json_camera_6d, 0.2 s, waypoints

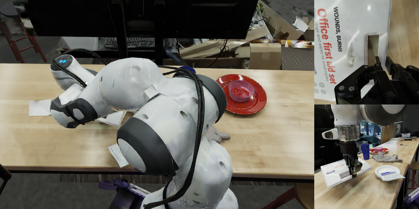R -264 48 1006, 4 50 86, -32 83 -46, 19. Camera 908, 0 -63 -78
{"arm": {"position": [-0.264, 0.048, 1.006], "rotation": [0.947, 0.255, -0.194, -0.317, 0.827, -0.463], "gripper": 0.019}}

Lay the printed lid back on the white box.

{"arm": {"position": [-0.231, 0.019, 1.031], "rotation": [0.944, 0.261, -0.200, -0.324, 0.839, -0.437], "gripper": 0.000}}
